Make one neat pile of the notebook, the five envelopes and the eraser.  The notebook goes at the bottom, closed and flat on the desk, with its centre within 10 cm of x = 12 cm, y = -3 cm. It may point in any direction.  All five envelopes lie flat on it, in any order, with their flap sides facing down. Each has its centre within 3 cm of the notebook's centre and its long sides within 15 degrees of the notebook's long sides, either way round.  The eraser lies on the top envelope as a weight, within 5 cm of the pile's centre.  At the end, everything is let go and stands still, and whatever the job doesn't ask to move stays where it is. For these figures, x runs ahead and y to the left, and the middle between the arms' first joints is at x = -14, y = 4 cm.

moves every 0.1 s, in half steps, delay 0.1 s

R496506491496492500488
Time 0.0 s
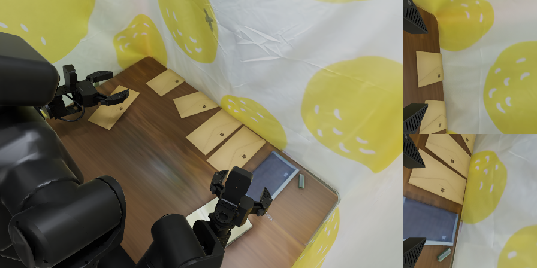C557 R533680329535558573589503455108e445664239 L430679428574525563564503423108e318656331

R492512479491484499488
R484530448482468499489
R476544427474452496494
R476558401465442495500e544396382
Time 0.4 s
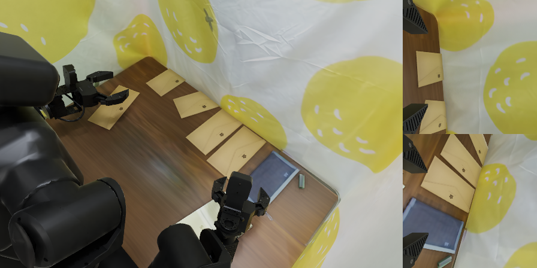C557 R529684322519565574597498477095e449656229 L430679428574525563564503423108e318656331

R470564391463434496500e553388394
R469566385460432497500
R471566386461434495500
R474558400465440495500
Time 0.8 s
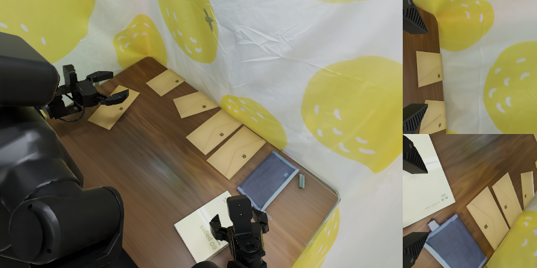C557 R522696302489582557596495527095e459639212 L430679428574525563564503423108e318656331

R475552410469446497500
R485536437478462498500
R491524457485476498500
R495512481494490499500
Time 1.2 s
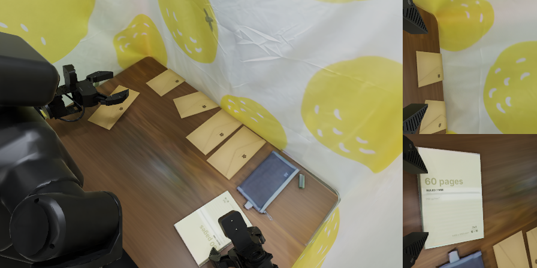C557 R518703289477590538584499554095e466630209 L430679428574525563564503423108e318656331

R499504495
hold
hold
R500516500
R498530499
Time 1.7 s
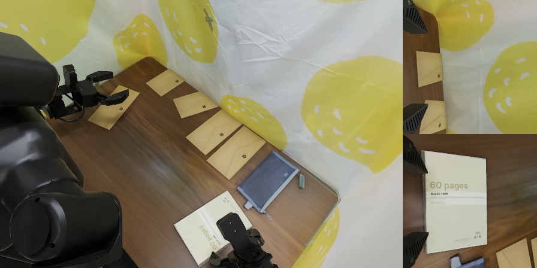C557 R518704288477590537584500554095e467629208 L430679428574525563564503423108e317655332

R498536499 Le473488533
R499536502 Le466486540
R494524510 L500504496
R489512519
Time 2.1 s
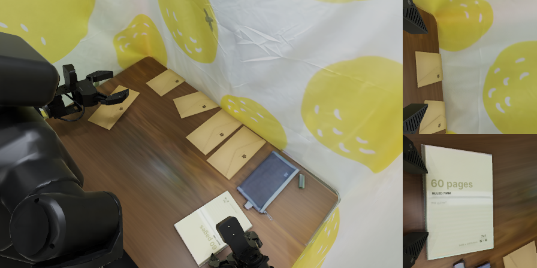C557 R518711288476590537584500554095e467630209 L431679428574525562564503423108e314654336

R478502536505498503500
R468500549509498505500 Le478488533
R459500564513490510500 Le478488533
R454498575514484511500
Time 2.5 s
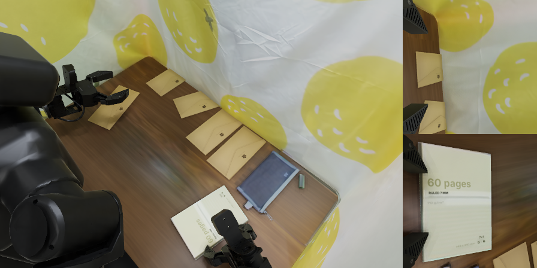C557 R512711297472587541583500556096e469632211 L430679428574525562564503423108e313653337

R450498582516484512500
R442498584518486513500
R435498584517492515500
R431498582517496515500
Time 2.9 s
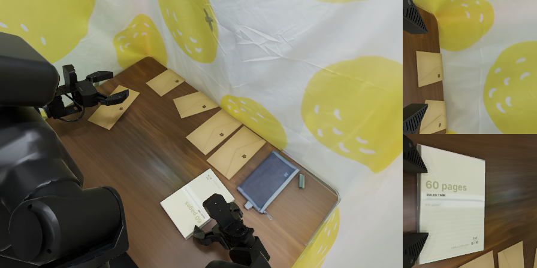C557 R502710314461579548578500563096e473636214 L430679428574525563564503423108e312652339

R430496581517498515500 L488500493499498497500e485484502
R500500500500500500500 L500500500500500500500
R500500500500500500500 L500500500500500500500
R523500488 L501490503
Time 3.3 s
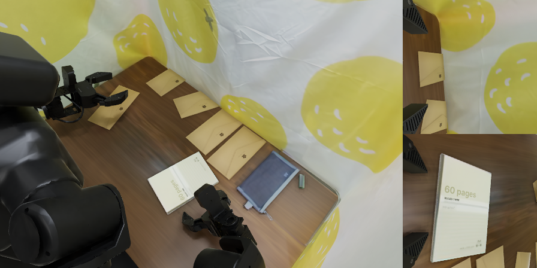C557 R498710319459576551578500563096e474639216 L430679428574525563564502423108e310651340

L497496501
R504500498
hold
hold
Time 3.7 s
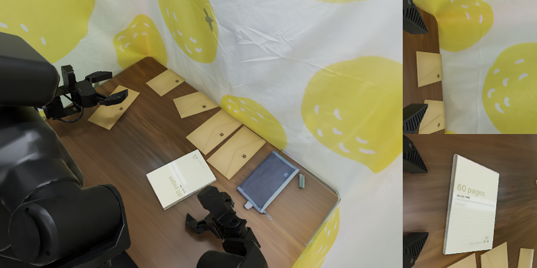C557 R498710319459576551578500563096e475640217 L430679428574524563565502424108e310651340

R497496510510496511500
R494492522521490520500
R494492534532486529500
R491490541538484534500
R491496541528488527500
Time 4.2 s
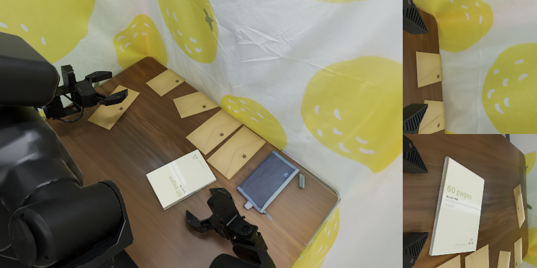C557 R495707324440554559571501571096e478645223 L430679428574524563565502424108e310651340

R490500540517492515500
R483498536508496507500
R478500533
R468500537
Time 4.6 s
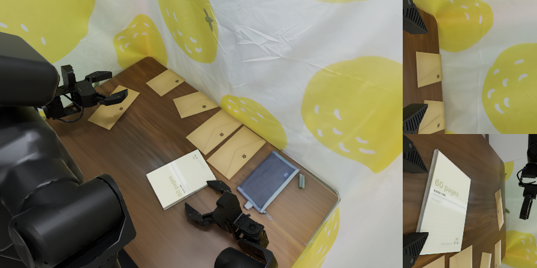C557 R492708331435545561568501573096e479652230 L430679428574524563565502424108e310651339

R461498544
R459498545 L481502496498492499500
R459498545 L463504492498482496500
R459498545 L428520475489466498500
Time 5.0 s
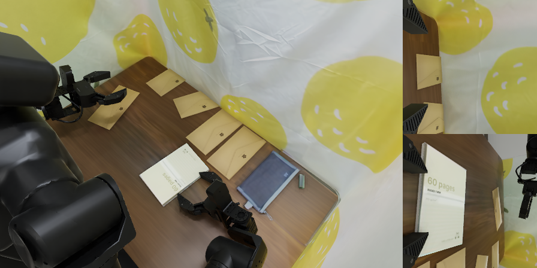C557 R485708339435546561569500573096e478654232 L426678428570523568570501428108e310648335

R459498545 L403532462482456499500e481434428
R460498543 L416554449464462513500e470432461
R460498543 L441574443447474526500
R461498542 L474574458451486527500
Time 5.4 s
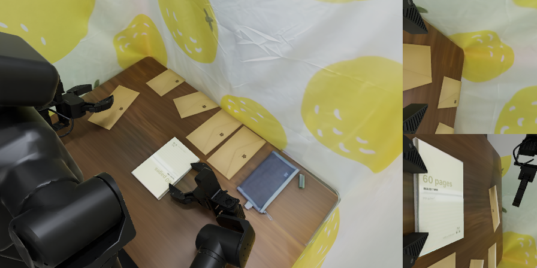C557 R478708348435546561568501573096e477657235 L409690420546547576587494451108e308642327

R464498539 L492582479458492526500e511546544
R472498530 L503564502477496514500e506548560
R479498523 L511538516495502504500
R490500513 L502528508
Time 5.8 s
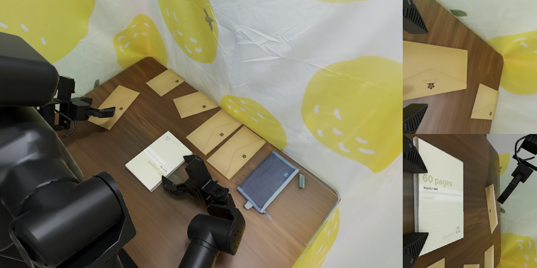C557 R472708354435545561568501573096e475659237 L408703418537565566590495456108e309646331

R497500505 L502512501
hold
hold
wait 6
R501494498 L501514498
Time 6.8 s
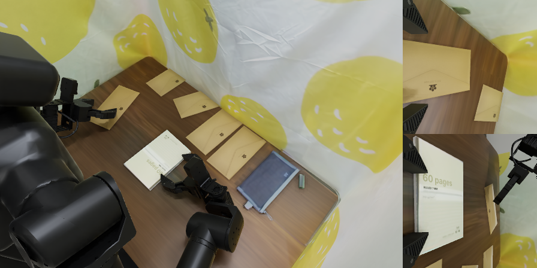C557 R472708354435545561568500573096e475659238 L408704418537566566589495456108e309647332

R502488497 L500528496
R498462499 L500528496
R495440501 L500522496e494502517
R501444503506506509460 L500514500e492500521
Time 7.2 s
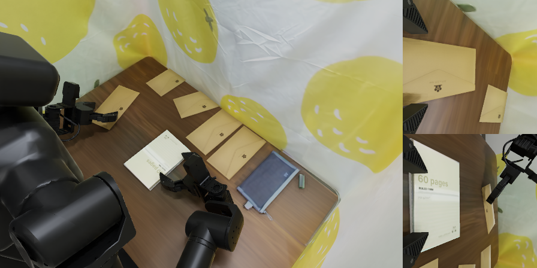C557 R471701355435545561568501573096e474659236 L408709418537566566589495456108e309647333

R510462499510514518460 L501514498
R525454497519530537460 L510508495
R540432496528542554465 L516508489
R548428499524548561479 L513508489500498504500
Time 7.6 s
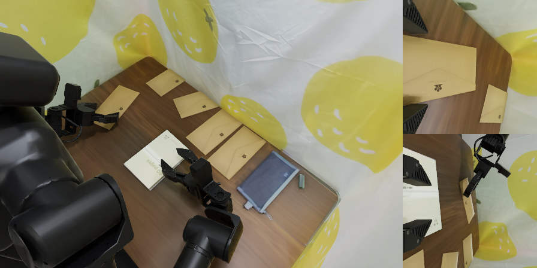C557 R475689355439519577579509560050e467659234 L410710417537565567589495456108e309648336

R552424503520546564488 L505512491500498507500e502510515
R554420530495536562495 L502510492501500505500e499504518
R556418558472528562500 L502510492500502504500
R543416580462512547500 L500508493498500503489
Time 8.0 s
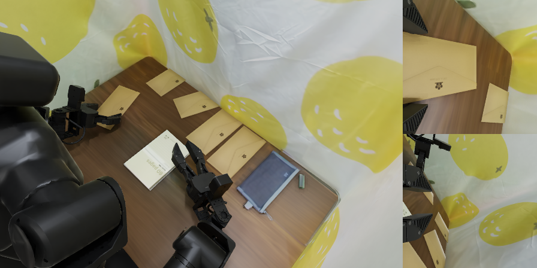C557 R487675362461499592579551534038e459662237 L410710417533565568590500456108e310650337

R534426591460502539500 L499506490497500501489
R521446574475498522500 L499506490497500501490
R510462553491498506500 L497508489497500501492
R503486525 L497502489497502501494
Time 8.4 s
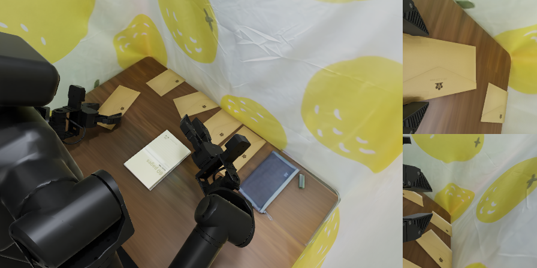C557 R491666376462511592568570520037e470666247 L411710417533564569590500457104e310650338

R498490508 L497492489497502501494
L513464482502508497494
L531436479508512491504
L565418467517522480500
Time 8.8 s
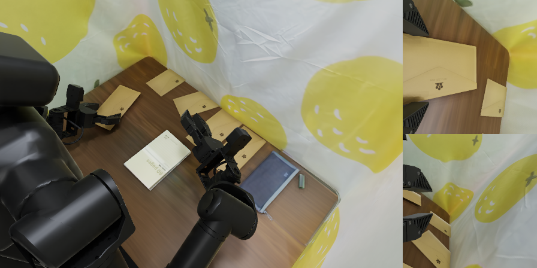C557 R490665377461511592568571520037e471667250 L413704414538563568588499452104e308648339

L590412456521532473500
L606430452519536472500
L615442460522536471500
L623454467525538471500
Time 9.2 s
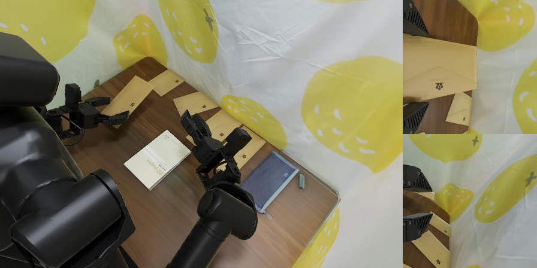C557 R490665377461511592568571520037e471667250 L434688406565541564572493431104e308649346

L626458469526538469500
L629456473526538469500
L633456470526540469500
L625456475526536469500
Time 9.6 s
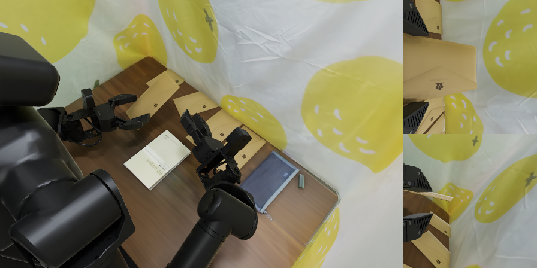C557 R490665377461511592568571521037e471667250 L460679399588513546548494412104e319661356

L618460478525534471500
L587472485517524480500
L555480494512514488500
L526490495506506494500
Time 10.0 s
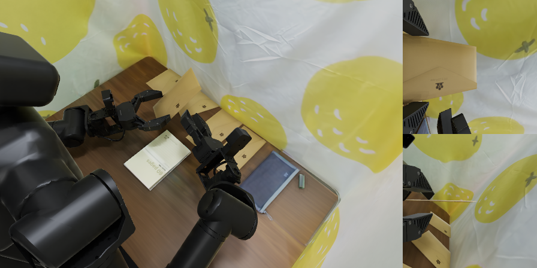C557 R490665377461511592568571521037e471667250 L478673395595495530530500405104e332669363

L509494501
hold
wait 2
R492502516
R486504534
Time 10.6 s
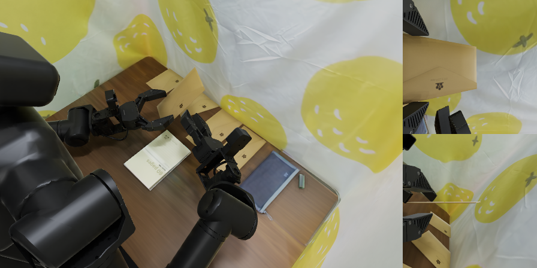C557 R490665378462511592568571520037e471668252 L479673395595494530530500404104e334670364

R479504546502500501478
R480504549502500501478
R486504531500498500467
R493500515500498500478
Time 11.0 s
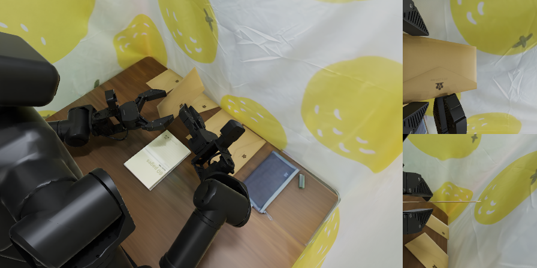C557 R487665386461510592567571521012e470669256 L479672395595494530530500405104e334670364

R500502504500500500488
Re511494490
Re513494489 L498500499500500500514
hold
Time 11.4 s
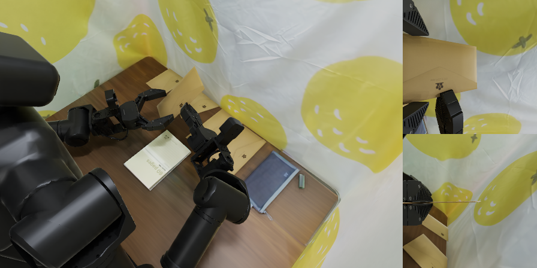C557 R487665387461510592567571521002e472669256 L479672396595493530530500405104e333670364

R494502494504494486498 L485498493
R493502489510490476498 L471494490
R481502474519478453499 L461496499
R471506464525468436499 L459496510
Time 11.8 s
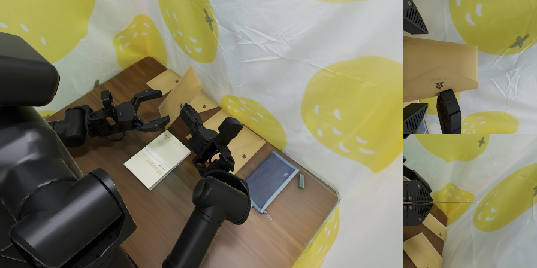C557 R486665384456510589577555532002e475666252 L475671394595493529529500404107e329668364

R465506458527464428499 L444498543500492500500
R463508457528464426498 L428498569500484500500
R462508454531462423499 L424504599499478502500
R464510452532460421498 L429508614499476502500
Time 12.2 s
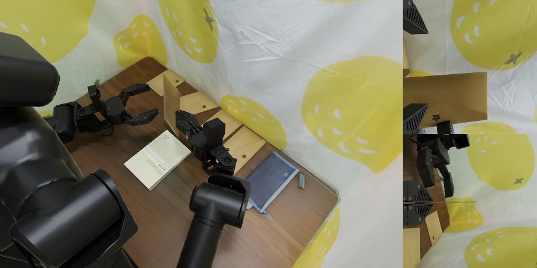C557 R480665376443520579581499559002e482660243 L462670406592493538538499407107e322663365

R467518454533460419498 L450524622492476514500
R469524455532462421498e513486489 L467540620482476526500
R469532455532462424498e509492494 L494546618472478539500e508498540
R471536455534462425498 L513554618464480548500e542514563
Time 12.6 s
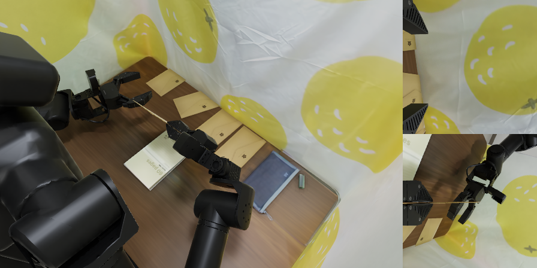C557 R473669367439537570545444569002e486656241 L455681430584517552554495416107e321661370

R484526472517478457498 L514520577480488530500
R483528474517478457498 L518516579480488530500
R475542464528468435498 L521558597463484545500
R473554456533462426498 L529550611472484539500
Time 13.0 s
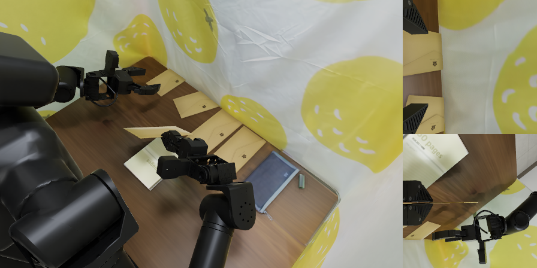C557 R470677361445551566503422562002e485656240 L458693446568553551563493423107e333664382

R474560454530462427498 L533554600481486528500
R477558465523472446498 L524562557487492518500
R480552476517480464498 L518546532494498506500
R486538484508490484498 L507528511
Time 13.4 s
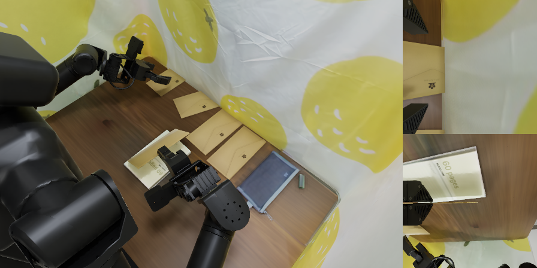C557 R467690355455561566458421545002e482658240 L463702459557565550568495427107e349666393

R491522492 L500512504
R494512494
R495510492
R495508492
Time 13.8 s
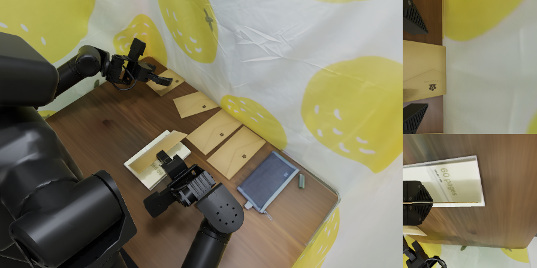C557 R466692355456560566457421543002e479660240 L464703460557566549568495427107e350666393

R495508492
R496506491
R496506491
R497506493
R497506493
R498504496
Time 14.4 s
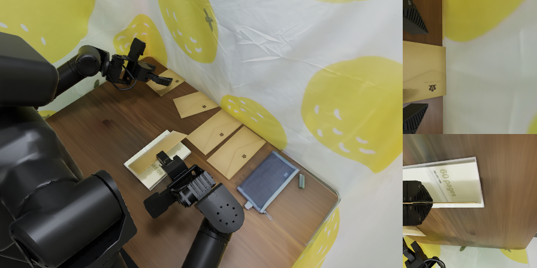C557 R466692354455560566457421543002e479660240 L463704460557566549569495427107e350666393

R498504496
R498504496
R498502496
R498508496500498500514 L501516498
R499512497500498500514 L502532497
R501524498501500503511 L501538494
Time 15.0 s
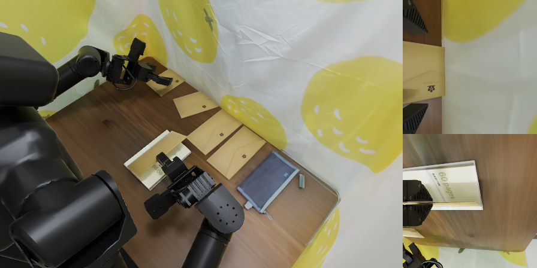C557 R466695353455562565455422544010e478660241 L464705460557565550569495428107e350666393

R501534498502500504505 L500530493
R505536499 L500518496
R505532499 L500516496
R518514490e512486484 L507512488
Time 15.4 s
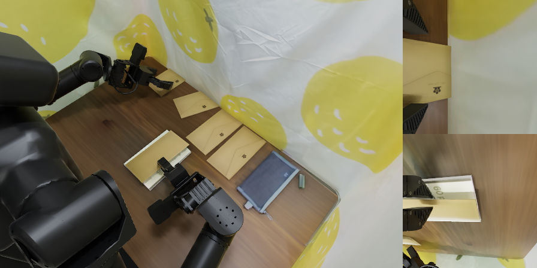C557 R466703352455562564455422543015e477660241 L464709460557565549569495428107e350667392

R530498478e528472470 L514508481
R533482469 L511508481502500504500
R529464471 L507510485503502507500
R525456494499506509522 L503510490503502507500
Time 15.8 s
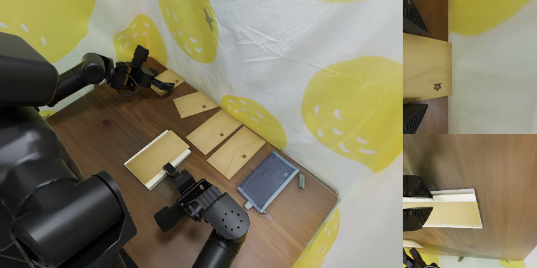C557 R472701347454561565456421543015e481656238 L465710459556565551569497428108e351667391

R521460515498510520522e540470492 L502510492504502505500
R531438545495520544517e561466507 L501508491502502504489
R545412565492530563507 L499506490499500502489
R558402575488536574500 L498504492499500502490
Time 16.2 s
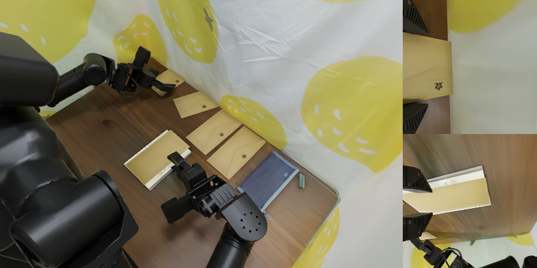C557 R479688354448549570488415551036e490651237 L466710459555565553569500428104e352667391

R558400575486536578500 L496508491499502502493
R545422560479534576500 L497498489499502502493
R530442544477532577500 L497488489500502500493
R512464523472528577500 L498456468504506493490
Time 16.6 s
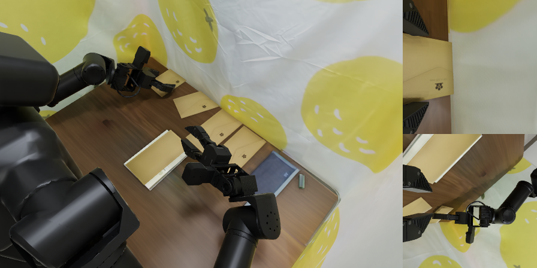C557 R489672367446530579547433557037e496647238 L465709457555566552569500427104e350667390

R503478511469524577500 L499428448508508486490
R500484507466524580500 L505416414515516476504
R502484508466526580500 L511414392519520469500
R504482509466526580500e486492477 L519434371519524465500
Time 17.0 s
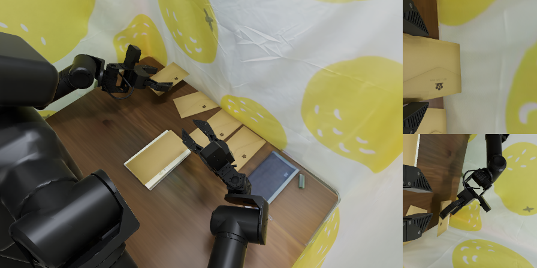C557 R491668369448518583582486555037e495644234 L467692444569550552562497421104e341667385

R504484509467526581500e484498483 L531444360521528461490
R505478510468526579500 L533458354521530461490
R505482508467526578500 L535460353521528461504
R500484519472522565500 L534464359520528463500e498516442
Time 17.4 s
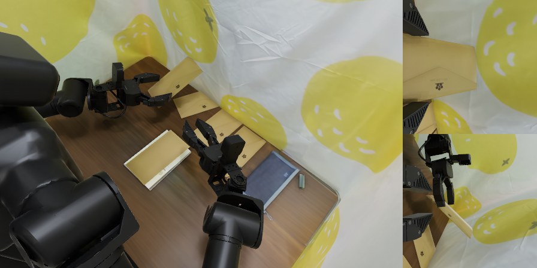C557 R492666371456511589581547534037e493644232 L474679417589517543544497410104e331667375

R493488526477516554500e490526517 L536464360518528462500
R490488532488510535500e490532524 L522476401514518473490
R492486533497506517500 L516492435508512484490
R493492519500502507500 L509494470504506493504
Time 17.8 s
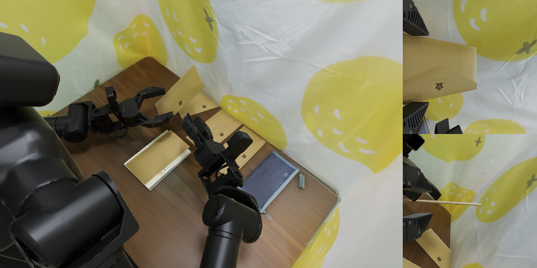C557 R491666376461511592569570520037e492646234 L479672397595494530530500405104e333669368

R495492509 L505500489
R499494502
R499496502 L501496498500500500490
R499496502
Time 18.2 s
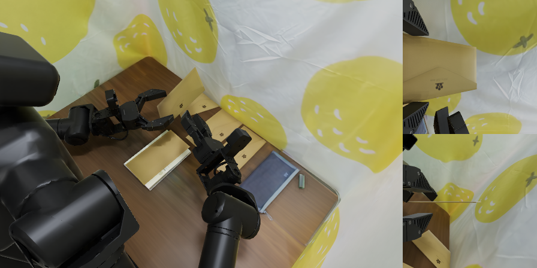C557 R490665377461510591568570521037e492648235 L479673396595494529529500404104e334670368

R499496502 L499498497501500498504
hold
hold
L500500500500500500490
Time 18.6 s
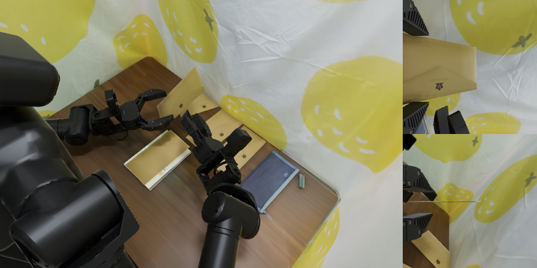C557 R490665377461510592568571521037e492648235 L479672395595493529529500404104e334670368

hold
L500498500500500500504
hold
R492502516
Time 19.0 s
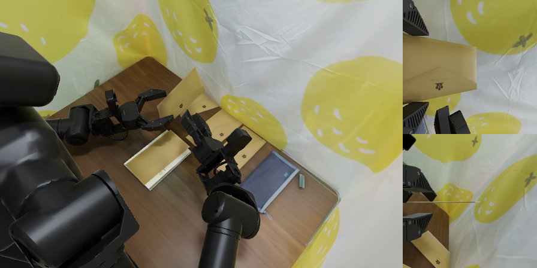C557 R490665377461510592568571521037e492649236 L479672395595493529529500404104e334670368

R485504533 L500500500500500500490
R480504544500500500479
R481504547500500500479 L500500500500500500504
R489502530500500500467
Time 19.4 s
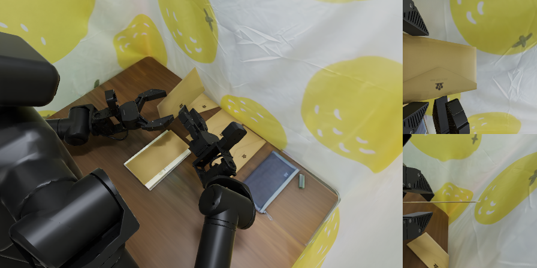C557 R487665385461510592567571521022e492652240 L479672395595493529529500404104e334670368

R495500511500500500477
R502502501498500499488 L500500500500500500490
hold
L498500499500500500514
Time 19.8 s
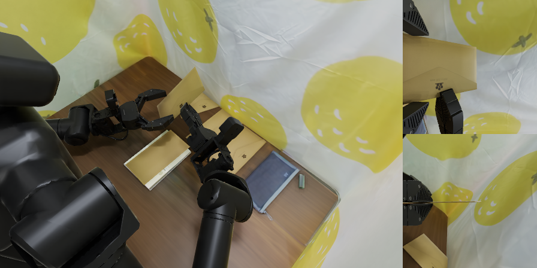C557 R486665387461510592567571520002e492653243 L479672395595493529529500404104e333670368

L498500499500500500505
R497502493506494487498 L484498495
R493502489510488476498 L470494491
R482502475519480453498 L462494498
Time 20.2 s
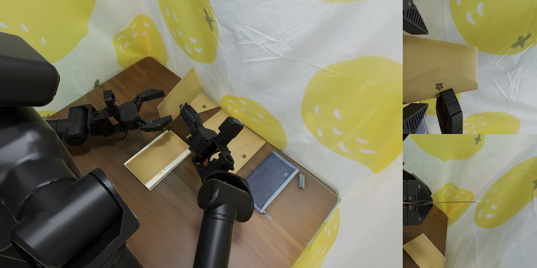C557 R486665385458510590572564526002e493652242 L476672394595493529529500404107e331668368

R477502465527470437498 L461492507500498500500
R471506459529466429498 L444494543500490500500
R472506457530466424498e505484484 L424496571498484499500
R469508455531464423498e504488486 L424504599499480502500
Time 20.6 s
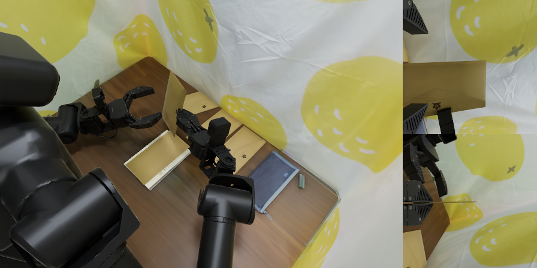C557 R480666378444517581583514554002e495648239 L465670402593493535535500406107e324664369

R473502456533464422498 L434508609501478503500
R475512457533464422498 L477522596494484517500e489488514
R473524456532462421498 L515540575486490531500e507498527
R475534457531464423498 L564538546479500539500
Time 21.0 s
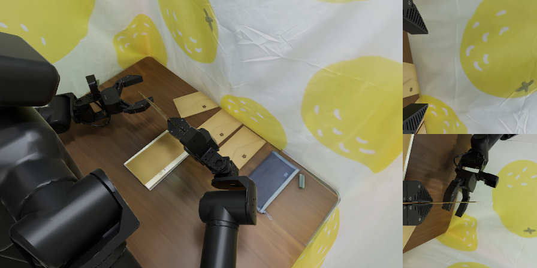C557 R474668369438533571557456570002e497645237 L460677420589508545546499411107e321661373

R488520477518480455498 L556518520486504527500
R488524477519480458498e496504500 L569514509485508528500
R493518481515486467498e494506499 L551524505487506525500
R488526477519480458498 L577516512487508529500
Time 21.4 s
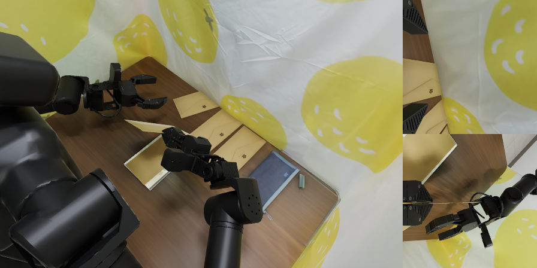C557 R471672363440543567527432568002e497644237 L472683424586532540543499410107e334664383

R482540468528470435498 L600552509474510547500
R479552461531466425498 L611552521479510543500
R477556460531466425498 L603558527484508535500
R481556470524474445498 L564564518489502522500
